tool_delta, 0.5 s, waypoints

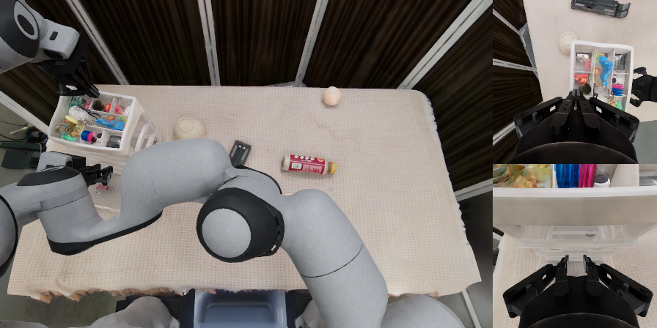R -437 750 277, 11 81 58, 98 0 -19, 31. L -414 588 440, 14 99 1, -17 3 -98, 1. Camera 843, 0 93 37, 100 0 0

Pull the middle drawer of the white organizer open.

R512499509500500499501 L499508529497502501499
